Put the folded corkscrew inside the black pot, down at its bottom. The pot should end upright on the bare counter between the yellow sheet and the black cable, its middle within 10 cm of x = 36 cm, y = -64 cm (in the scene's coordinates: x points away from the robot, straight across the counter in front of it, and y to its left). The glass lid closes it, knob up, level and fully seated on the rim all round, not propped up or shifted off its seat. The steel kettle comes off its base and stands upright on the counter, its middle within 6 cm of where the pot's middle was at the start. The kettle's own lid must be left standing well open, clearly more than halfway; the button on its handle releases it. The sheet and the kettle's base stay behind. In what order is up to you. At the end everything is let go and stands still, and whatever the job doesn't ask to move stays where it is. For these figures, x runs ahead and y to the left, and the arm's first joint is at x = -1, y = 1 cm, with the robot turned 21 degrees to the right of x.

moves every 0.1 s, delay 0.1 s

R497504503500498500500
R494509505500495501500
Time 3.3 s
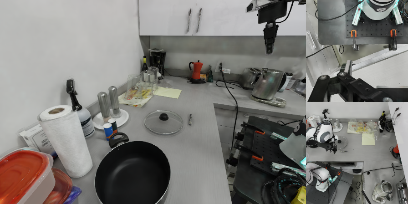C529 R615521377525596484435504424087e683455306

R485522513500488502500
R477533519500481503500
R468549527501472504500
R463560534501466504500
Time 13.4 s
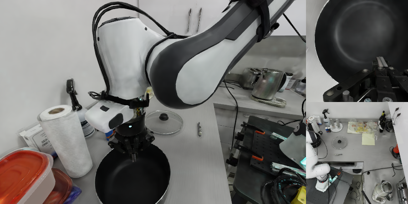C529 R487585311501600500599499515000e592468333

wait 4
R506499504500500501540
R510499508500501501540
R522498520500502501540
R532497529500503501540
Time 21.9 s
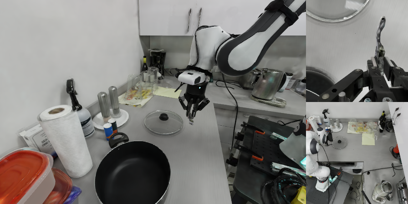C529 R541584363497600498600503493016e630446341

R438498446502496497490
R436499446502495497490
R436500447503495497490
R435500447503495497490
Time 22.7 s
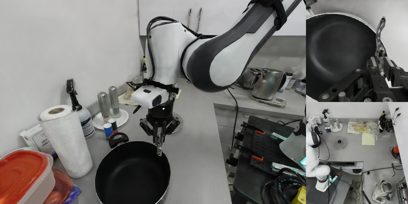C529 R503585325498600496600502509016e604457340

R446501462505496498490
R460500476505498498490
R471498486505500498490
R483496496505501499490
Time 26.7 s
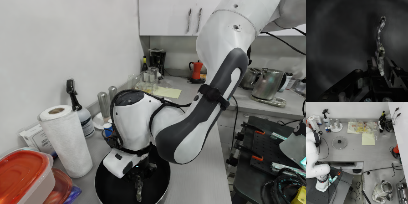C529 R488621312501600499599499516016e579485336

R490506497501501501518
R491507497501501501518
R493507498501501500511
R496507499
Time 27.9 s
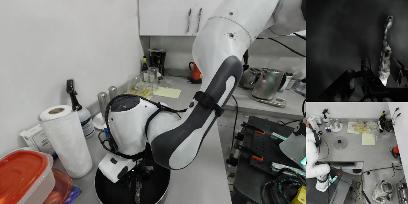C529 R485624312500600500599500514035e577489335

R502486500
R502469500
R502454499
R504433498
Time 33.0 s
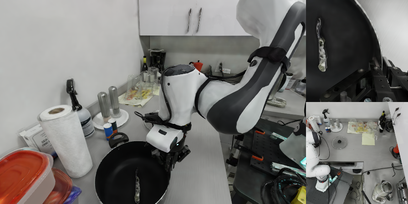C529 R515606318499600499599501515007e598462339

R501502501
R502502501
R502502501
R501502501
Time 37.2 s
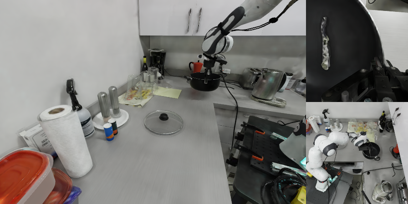C529 R603584478506600502472504404004e628459378

R502532545503510504495
R495529531503505505495
R490523523504502505495
R488511520505501506495
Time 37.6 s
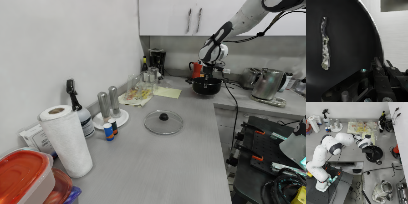C529 R608598487507600500461503408004e624470389

R487501518506501506495
R488493518506501506495
R490490516506501506496
R491490513505501506496
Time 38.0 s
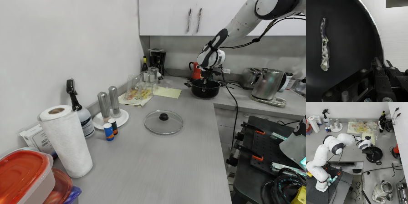C529 R607605489508600501461504408004e622474392

R492492512504501506496
R492493511504501506496
R492494510504501506496
R492496510504500506496
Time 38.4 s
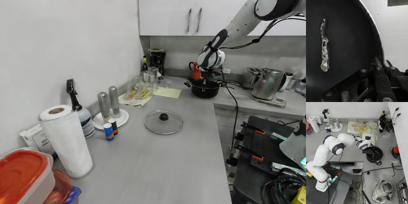C529 R607606490507600501461504408004e622475392

R491497510504500506496
R491497509504500506496
R491499509503500506496
R491499509503500506496
R491498509504500505496
R491499509503500505496
R492499508503500505496
R492499508503500505496
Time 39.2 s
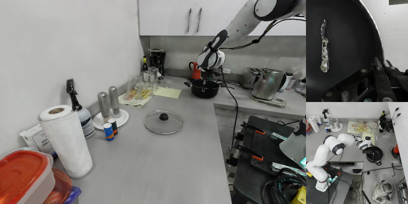C529 R607606490506600502460504408004e622475393

R494499506503499504496
R496498504502499502496
R500500500500500500496
hold
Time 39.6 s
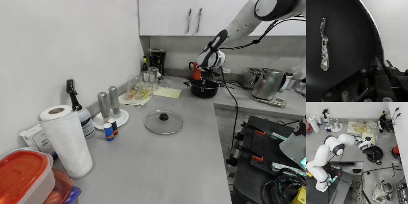C529 R605606492503600504459505409004e623475393

hold
hold
R500500500500500500531
R500500500500500500531
R501500499500500500529
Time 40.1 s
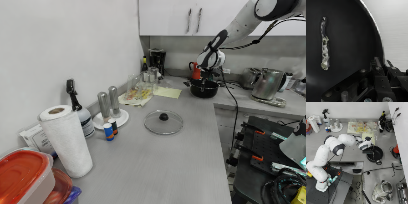C529 R605606492503600505459505409010e623476394

R502500496499500500520
R502498496498500500511
R502497496
R502497496
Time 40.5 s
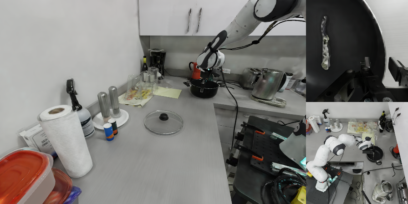C529 R605607493503600505459506409035e623476394

R501497496
R501497496
R500497497
R500497498
R500497498
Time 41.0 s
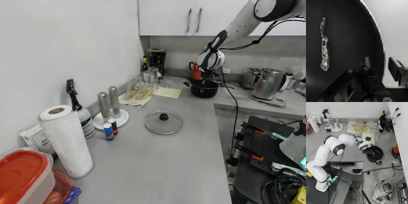C529 R605607492503600504459505409034e623476394

R501498499
R501493499
R501488499
R500473499501499500500
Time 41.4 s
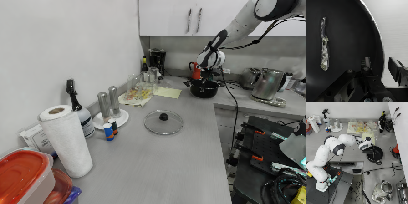C529 R605606492503600503459504409034e623475393

R500460499
R494445491501499500540
R489434484501499499540
R473447465500499498537
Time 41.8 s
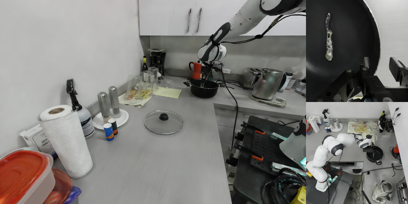C529 R603594493500600504459503409042e625470390

R459465448500500497529
R448485436500501496520
R444498432500502496511
R444503432501503496500
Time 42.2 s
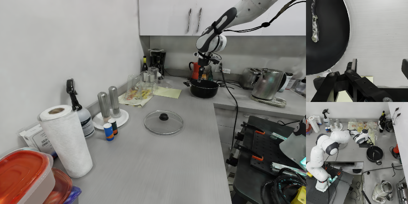C529 R589582480499600502461501408074e625462380

R446504436502503497500
R447504440503503497500
R447504442504503498500
R446506443504503498500
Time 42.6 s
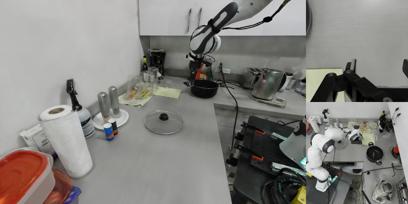C529 R569583460500600499461499408075e621458372

R445507444504503498500
R445509444504503499500
R444511445504503499500
R444514446504502499500
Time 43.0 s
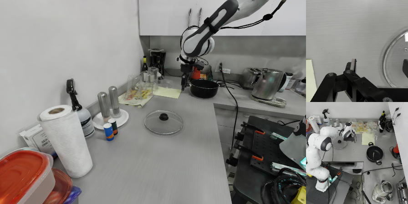C529 R551584441501600498461498408075e617457366

R443516448504502499500
R443520451504502499500
R443524453504503500500
R447526462504503500500
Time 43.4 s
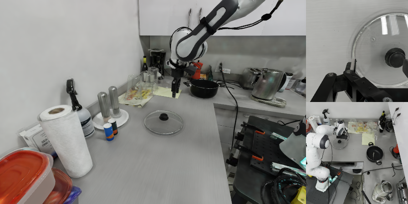C529 R534587421500600497461497408075e612458362

R452525470504503500500
R464522483504502499500
R473518492504502499500
R483513501505502500500
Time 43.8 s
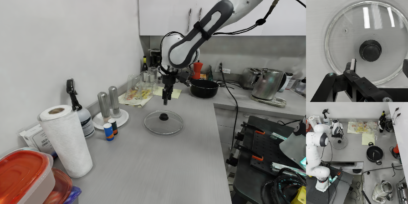C529 R521591409500600496461496408075e606461360

R489510506505503500500
R493508508505503500500
R494507507505502500500
R494508507505502500500
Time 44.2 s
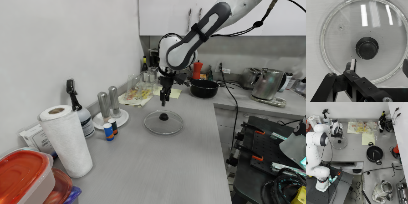C529 R519592408500600496460496408075e604462360

R495508507505502499500
R495507505504502499500
R496506503
R497503502
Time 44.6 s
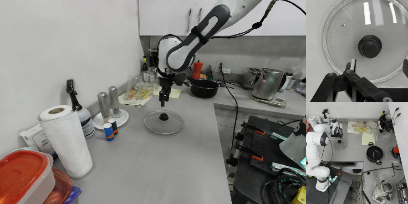C529 R518594409501600499459500409075e603463360

R500501502
R501499502
R502498501
R501498500
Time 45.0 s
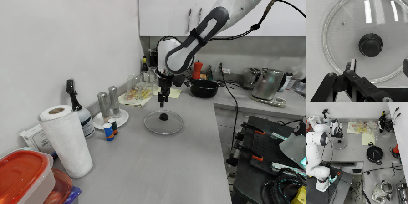C529 R517595410501600500459501409075e602464360

R501499499
R501499499
R501499499
R502499499
R502499499
R502499499
R501503499499500500495
R501507500499500500495
R501520501
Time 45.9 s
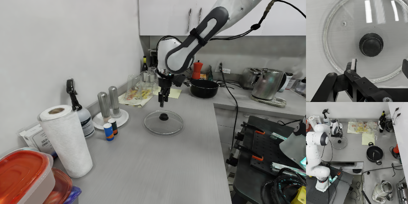C529 R517595410501600501459501409071e602464360

R500533502
R499545503
R498552503
R497547504
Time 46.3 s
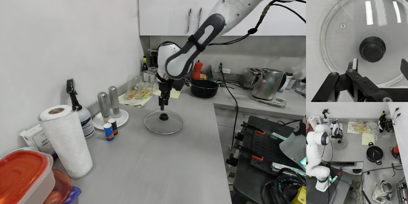C529 R518602409502600500459501409069e600467361

R496539504
R494526505
R494516504
R494510504
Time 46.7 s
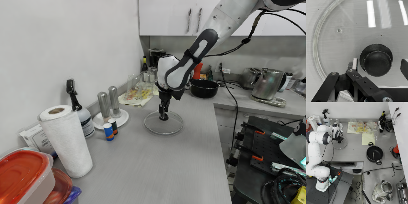C529 R519613410502600501459502409069e595472364

R495508503
R496507503
R496506503
R496505502499500502460
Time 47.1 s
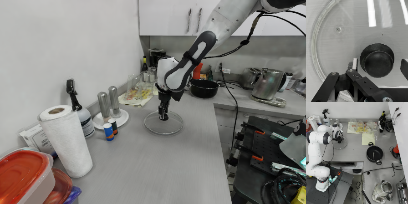C529 R518614410502600501459502409069e594473364

R496505502499500502460
R497505502499500502460
R497505502499500502460
R497504501499500501460
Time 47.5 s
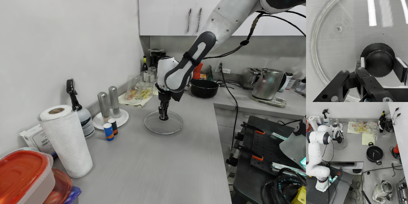C529 R518615410502600501459502409046e594474364

R498504500499500501460
R498504500499500501460
R498504500499500501460
R498504499
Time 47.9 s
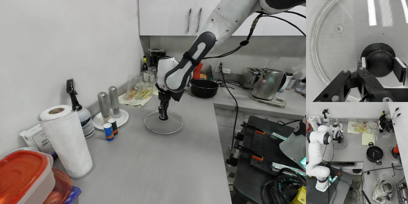C529 R518615411501600501458501409045e594474365

R499504499
R499504499
R500504498
R500498498
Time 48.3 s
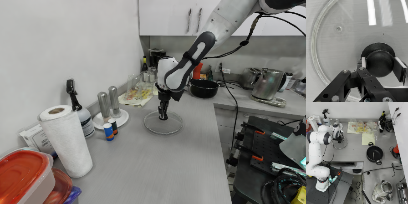C529 R518615411500600501458501409045e595474365

R500491498
R500474498
R500456498
R502429501
R506404503
R520391514
R534389524
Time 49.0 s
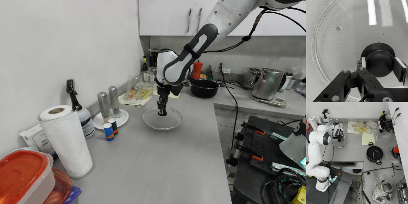C529 R516604413500600500459500409045e598470364

R553409538
R567432548
R576457554
R578473555
